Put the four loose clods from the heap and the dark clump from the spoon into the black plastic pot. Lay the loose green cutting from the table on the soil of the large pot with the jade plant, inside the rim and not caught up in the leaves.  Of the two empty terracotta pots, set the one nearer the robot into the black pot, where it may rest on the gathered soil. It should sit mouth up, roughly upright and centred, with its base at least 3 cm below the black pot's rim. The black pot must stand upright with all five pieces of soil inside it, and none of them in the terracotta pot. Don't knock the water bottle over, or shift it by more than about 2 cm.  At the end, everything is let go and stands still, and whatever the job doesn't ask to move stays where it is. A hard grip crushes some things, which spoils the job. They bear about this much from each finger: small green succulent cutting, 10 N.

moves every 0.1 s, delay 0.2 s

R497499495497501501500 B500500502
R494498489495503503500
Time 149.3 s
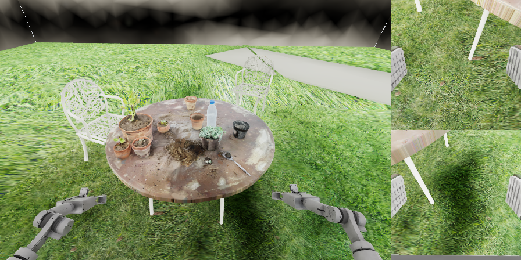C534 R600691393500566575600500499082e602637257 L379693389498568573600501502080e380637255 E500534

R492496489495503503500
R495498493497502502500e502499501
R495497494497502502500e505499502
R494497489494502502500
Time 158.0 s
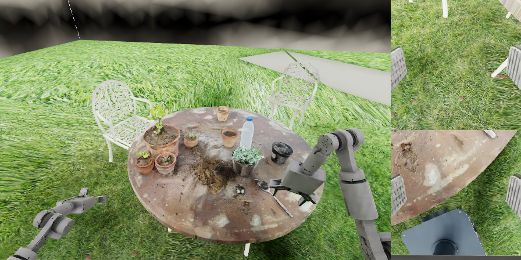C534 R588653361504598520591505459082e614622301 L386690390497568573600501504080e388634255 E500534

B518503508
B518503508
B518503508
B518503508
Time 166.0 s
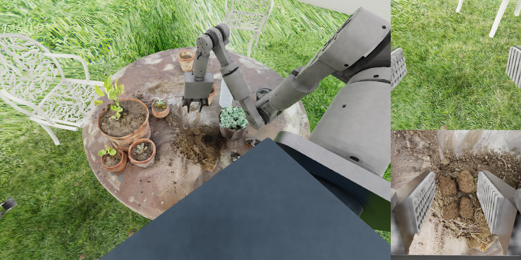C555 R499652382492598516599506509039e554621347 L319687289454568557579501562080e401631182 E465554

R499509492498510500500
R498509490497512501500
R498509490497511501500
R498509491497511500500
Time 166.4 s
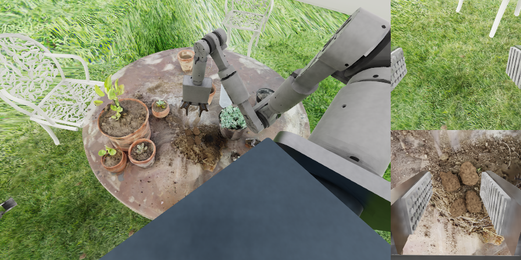C555 R499656378494599514599507493044e553622344 L319687289454568557579501562080e401631182 E464554

R498509490497512500500
R498508490498510501500e501502494
R498509490498511501500e503502496
R499510491497512500500
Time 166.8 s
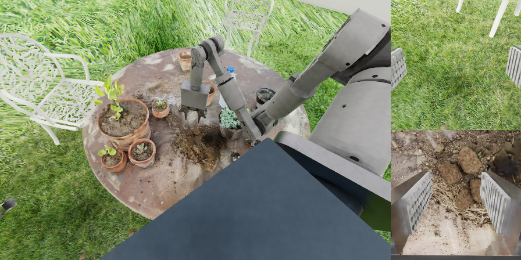C555 R498660373495599510596508473044e550624338 L319687289454568557579501562080e401631182 E464554

R499509491497510500500
R498508491498511500500
R498509490498512500500e501502495
R498509490498510500500e504501499
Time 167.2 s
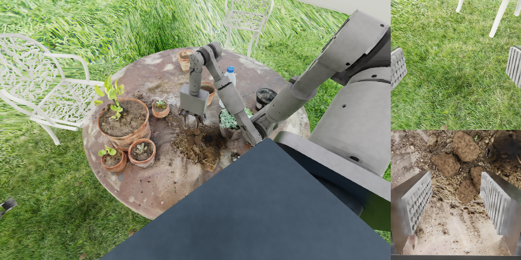C555 R498663370496600508591507460044e550625335 L319687289454568557579501562080e401631182 E464554

R500508493498509499500
R499507492498509499500
R498507492498509500500
R499506493498508500500e506500502
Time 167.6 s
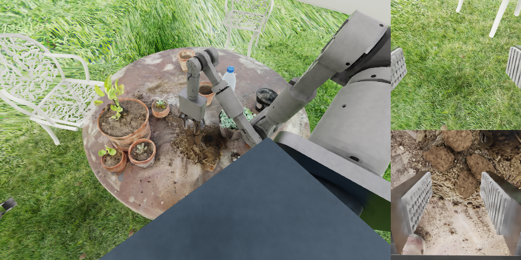C555 R497667367498600506584505445044e551626333 L319687289454568557579501562080e401631182 E464554

R499505494499507500500e508499507
R500505497500506499500
R500505496499505499500
R499504495499505500500
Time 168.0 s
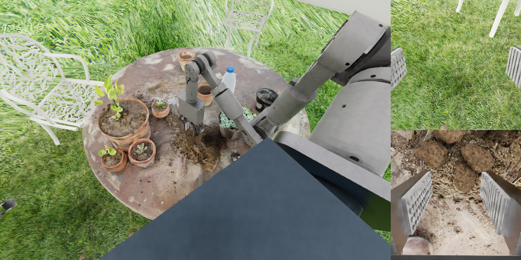C555 R497669364499600504576504436044e551626332 L319687289454568557579501562080e401631182 E464554

R499503496499505500500e506499506
R499503496499504500500e508498510
R501503499500503500500
R500503498499503500500
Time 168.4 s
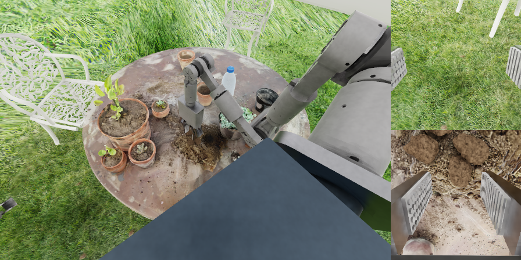C555 R497671362500600502571502430044e552626332 L319687289454568557579501562080e401631182 E464554

R500503497499504499500
R499503497500504499500e504499506
R499503497499503500500e507498509
R501502499499503500500
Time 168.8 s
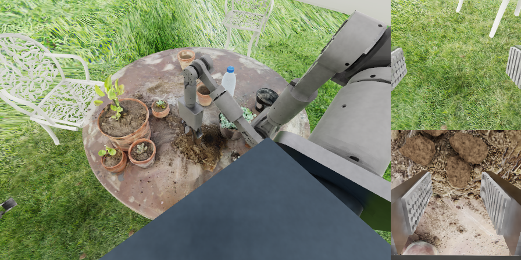C555 R496672361500600502567501426044e552626332 L319687289454568557579501562080e401631182 E464554

R500502498500504500500
R499503497500504500500
R499503497499504500500e504499505
R500503497499503499500e505498508
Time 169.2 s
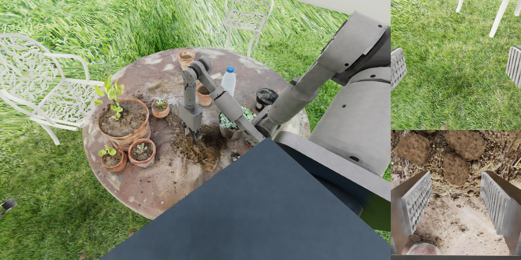C555 R496673360500600501564501423044e554626334 L319687289454568557579501562080e401631182 E464554

R502502500
hold
hold
hold
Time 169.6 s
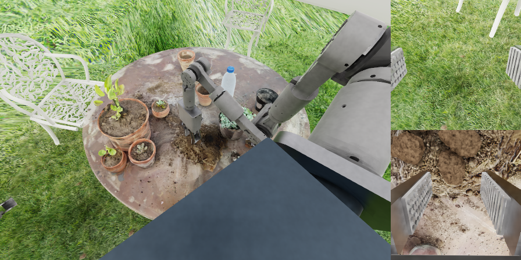C555 R496674359501600500561499421044e555626335 L319687289454568557579501562080e401631182 E464554

R499505501
R499509501
R500510500
R500509501500501500500
R500508501e507499505
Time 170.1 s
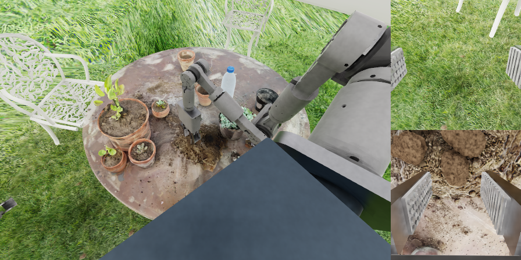C555 R496677360501600500561500420044e555626335 L319687289454568557579501562080e401631182 E464554

R500507501e508498507
R501506502
R500506501
R500504500
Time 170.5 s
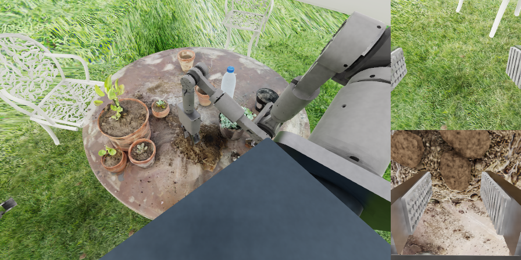C555 R496680360501600500560500420044e557626336 L319687289454568557579501562080e401631182 E464554

R500504500
R500504500
R500504500e505499505
R500504500e505499506
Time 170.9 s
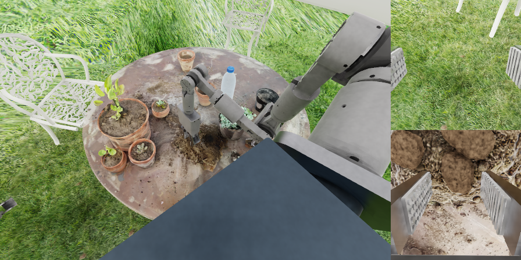C555 R495682361501600500560500420044e557626336 L319687289454568557579501562080e401631182 E464554

R501504501
R500504500
R500504500
R500504500
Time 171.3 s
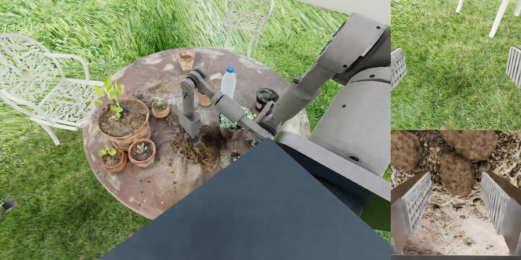C555 R495683360501600500560500420044e559626337 L319687289454568557579501562080e401631182 E464554

R500504500
R500504500
R500504499
R500504499
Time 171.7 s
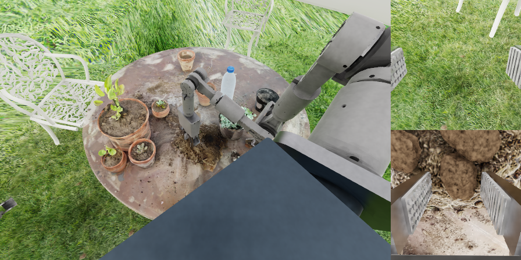C555 R495685361501600500560500420044e559626336 L319687289454568557579501562080e401631182 E464554

R500502500500500500495e504499503
R501500500500500500495e503499504
R501500501500500500495
R500500500500500500495
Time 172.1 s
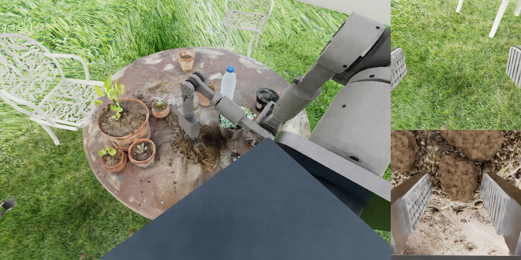C555 R495686360501600500560500420040e559626336 L319687289454568557579501562080e401631182 E464554

R500500500500500500495
R500500500500500500495
R500500500500500500495
R500500500500500500495
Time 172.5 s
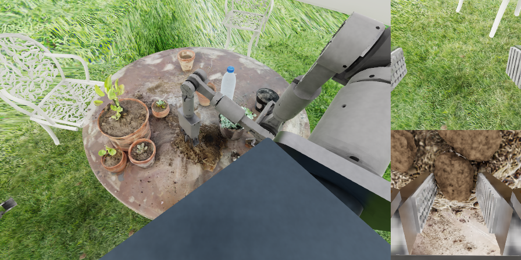C555 R495686360501600500560500420035e560626337 L319687289454568557579501562080e401631182 E464554

R500500501500500500495
R500500501500500500495
R500500500500500500495
R500500500500500500495
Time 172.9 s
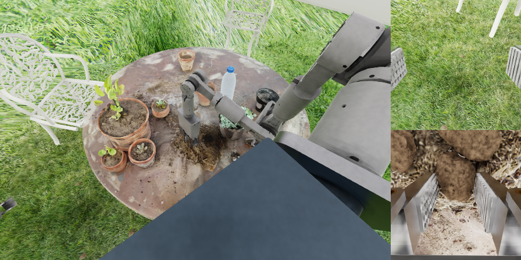C555 R495686360501600500560499420032e560626337 L319687289454568557579501562080e401631182 E464554

R500500500500500500508
hold
hold
hold
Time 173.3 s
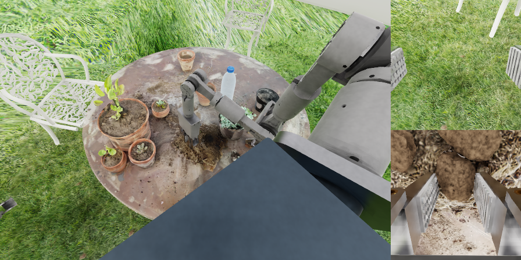C555 R495686360501600500560499420031e559626337 L319687289454568557579501562080e401631182 E464554

R500494500
R500488501
R501486501
R500486501
R500486501
